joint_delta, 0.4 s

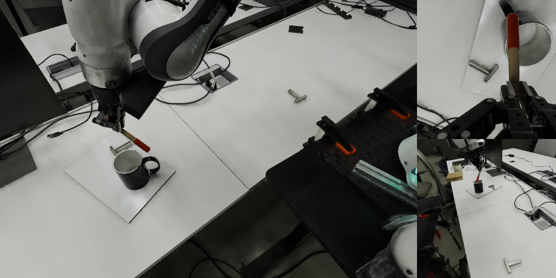R joints 2 64 50 -98 -76 140 50, 487 505 211, 18 15 -97, -64 77 0, 11. Camera 23 504 633, 55 -31 -77, -52 -85 -3

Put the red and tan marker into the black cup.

R516481495487444531571489
